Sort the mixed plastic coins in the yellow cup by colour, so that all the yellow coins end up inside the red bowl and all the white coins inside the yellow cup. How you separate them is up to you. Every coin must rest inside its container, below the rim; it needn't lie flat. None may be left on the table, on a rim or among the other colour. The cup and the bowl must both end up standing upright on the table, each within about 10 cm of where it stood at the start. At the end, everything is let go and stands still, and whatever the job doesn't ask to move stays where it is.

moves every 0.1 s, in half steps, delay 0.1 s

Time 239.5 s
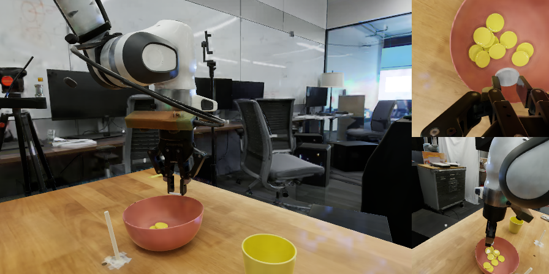C508 R486552394500600501406499533028e424414322

R507488491
R505488493
R501488496
R499488496
R499490496
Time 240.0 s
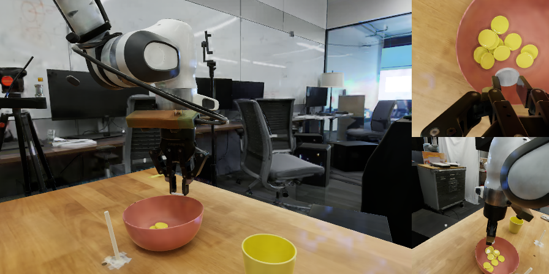C508 R487551393501600500406501533028e424414322

R497494496
R497498494
R497500494
R497502494
hold
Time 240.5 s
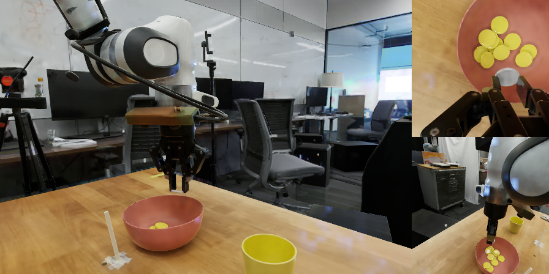C508 R486551393501600500406501533028e424414321

hold
hold
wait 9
R515498483
R531496464
R560492423
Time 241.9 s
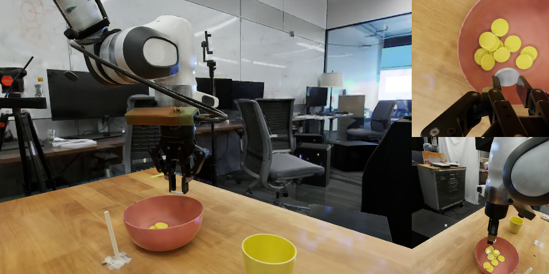C508 R488550391501600500406501534028e425413320

R583488391
R601486364
R609482352
R607482350
R605484353
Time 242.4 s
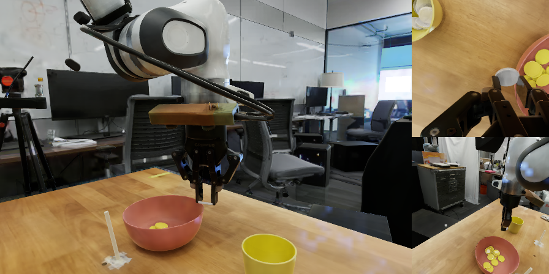C508 R509548364501600499406502534028e430411311

R593496367
R584508381
R563516415
R547522443
R527520477
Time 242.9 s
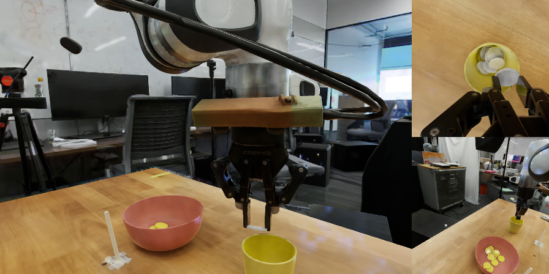C508 R522548342502600499406502534028e435411305

R516518499
R512516512
R513514516
R513512516
R512512514
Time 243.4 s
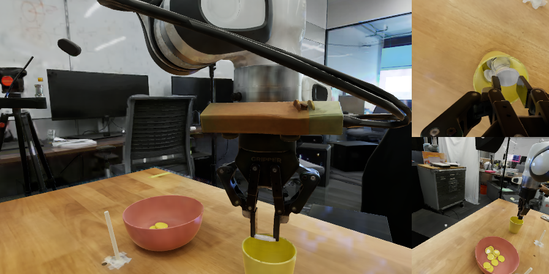C508 R523549342501600500406501533028e436411305

R510508511
R507506505
R504502499
R502498498
R499496496
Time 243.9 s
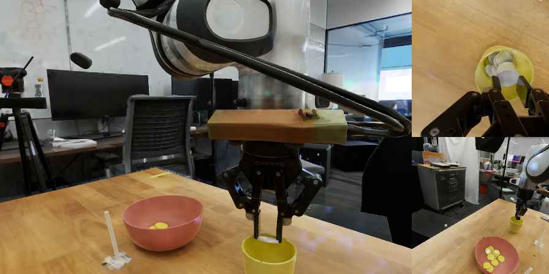C508 R524550343501600500406501533028e437413306

R498496498
R498496498
R496496499
R496496499
R496496499
R496496499
R498496498
R498496498
R496496499
R496498499
R496498499
R495500497
